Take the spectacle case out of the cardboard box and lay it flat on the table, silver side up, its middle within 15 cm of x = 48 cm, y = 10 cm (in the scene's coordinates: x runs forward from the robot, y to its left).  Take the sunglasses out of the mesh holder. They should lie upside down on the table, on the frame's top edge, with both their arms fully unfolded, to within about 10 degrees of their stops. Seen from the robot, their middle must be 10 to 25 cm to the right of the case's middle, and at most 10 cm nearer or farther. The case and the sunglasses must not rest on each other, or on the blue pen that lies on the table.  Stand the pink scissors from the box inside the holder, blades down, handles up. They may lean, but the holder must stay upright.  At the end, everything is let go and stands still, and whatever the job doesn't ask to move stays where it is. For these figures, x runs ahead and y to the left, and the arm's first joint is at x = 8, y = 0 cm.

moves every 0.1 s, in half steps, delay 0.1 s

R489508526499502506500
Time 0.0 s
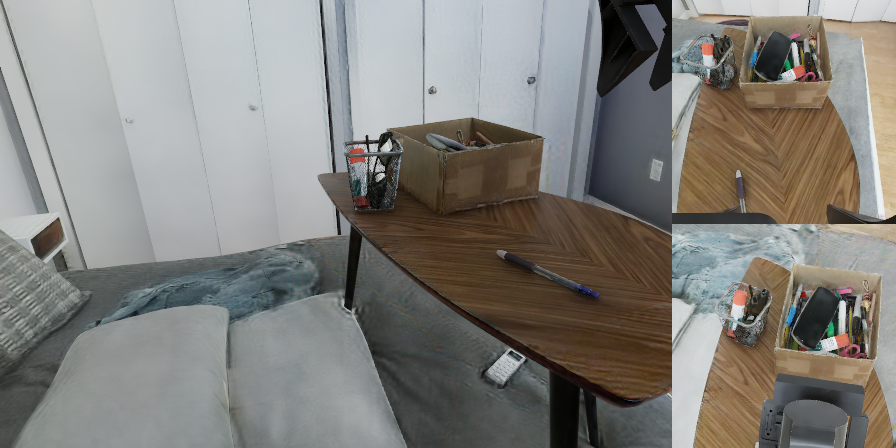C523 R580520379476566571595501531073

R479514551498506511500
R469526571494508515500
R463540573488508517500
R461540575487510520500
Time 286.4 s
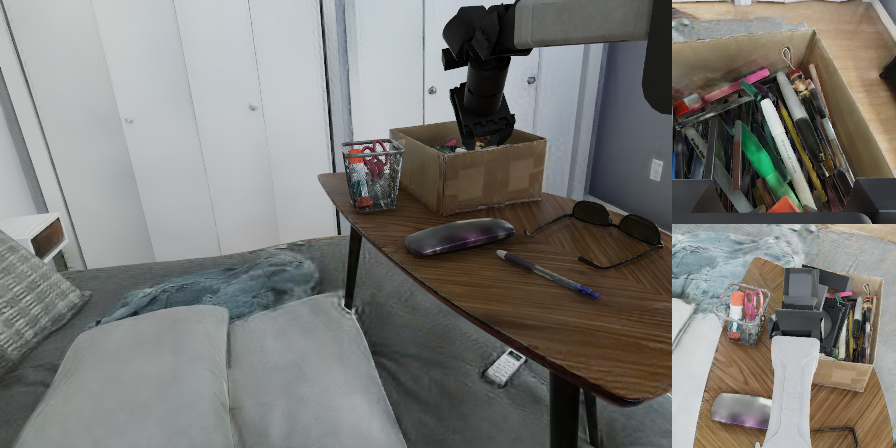C523 R562556446514570570599485496032

R491494502
R491494502
R494494502
R494494502
R494494502
R494494502
R494496502
R496496501
R497496502
R497496502
hold
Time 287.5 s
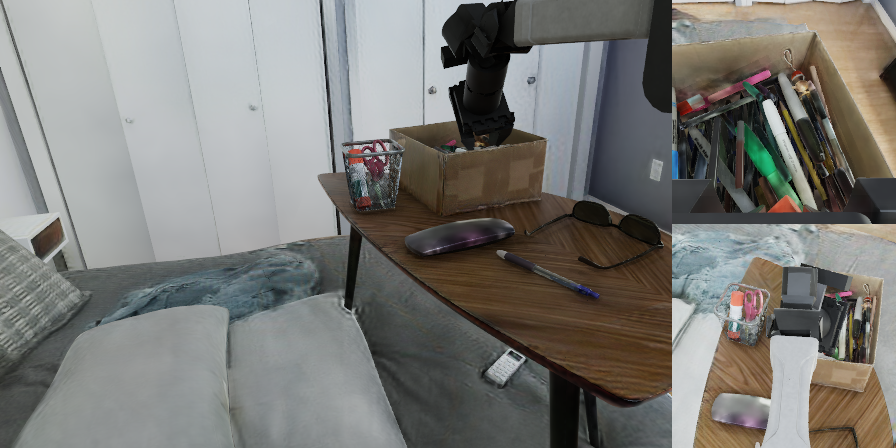C523 R561555446514570570599485496032

hold
hold
hold
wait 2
R503504500
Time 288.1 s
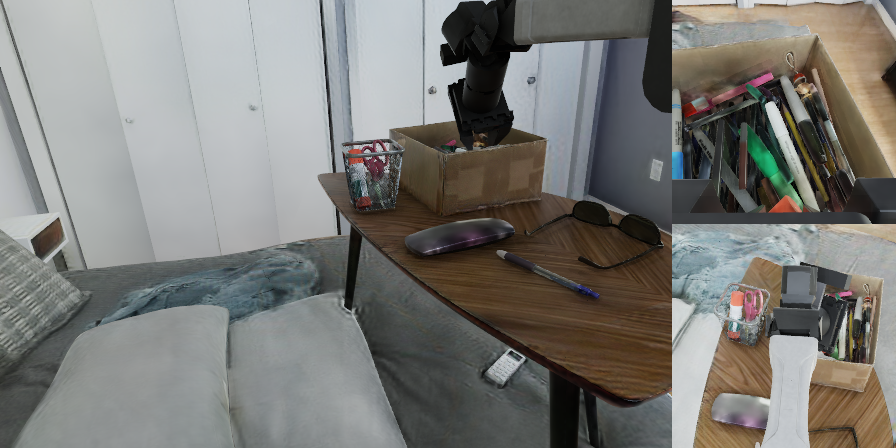C523 R561554446513569571599486496032

R503506500
R503504500
R503500500
R503494500
R504492499500500497500
R508498501
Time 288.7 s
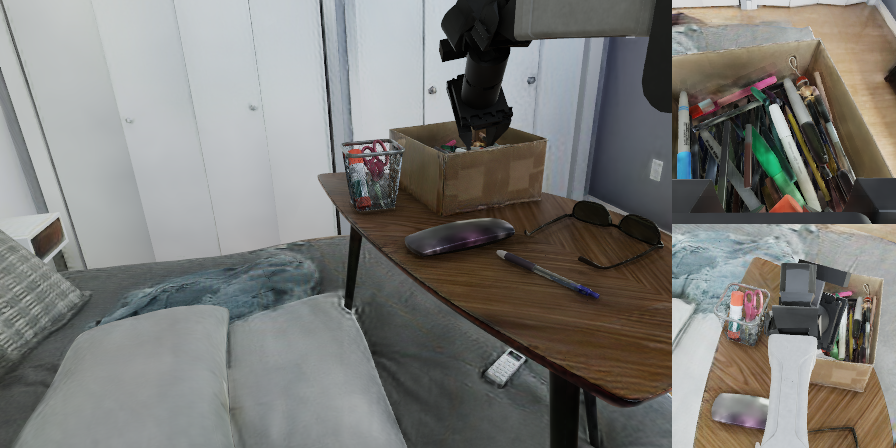C523 R559552446510569571599487498032

R513508498497498492500
R519506498497498490500
R522508499499498488500
R520510497499498488500
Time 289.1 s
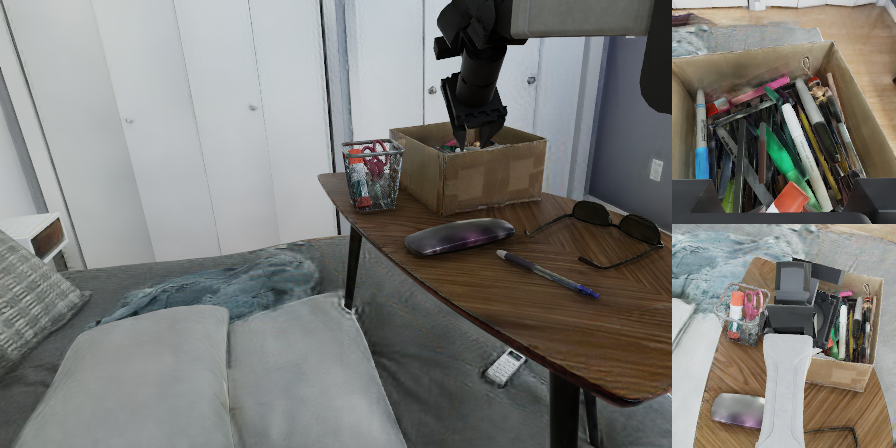C523 R556552445508570571599488501032

R525514496499500488500
R528512497499500488500
R530506500500502490500
R530502500500502490500
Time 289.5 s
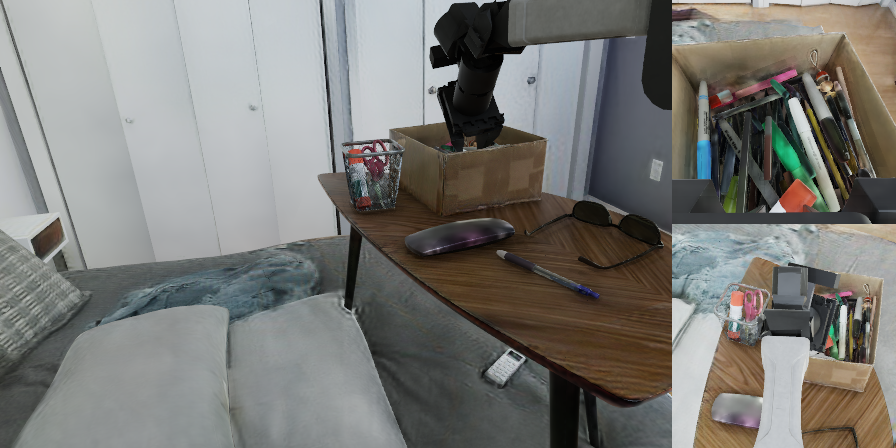C523 R556555444507570571599487503032

R530498500500504490500
R530496500501504492500
R530496503501504492500
R530496500500504490500
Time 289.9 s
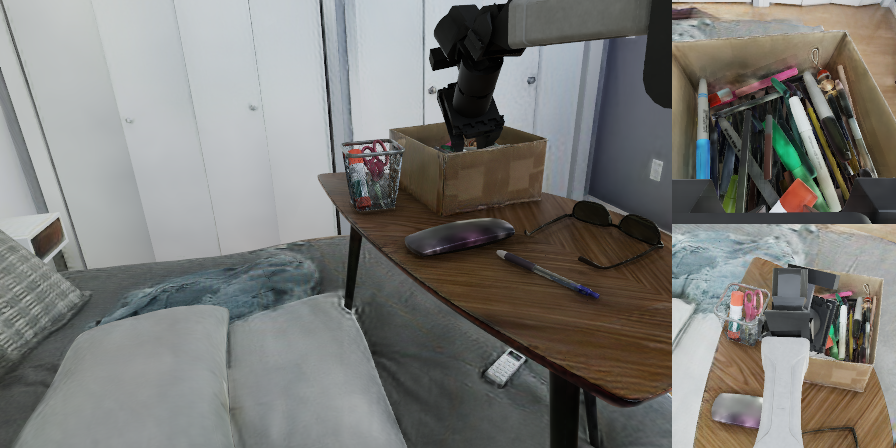C523 R556556444507570571599487503032

R530496500500504490500
R530496503501504492500
R528496501501504492500
R524496502500504493500
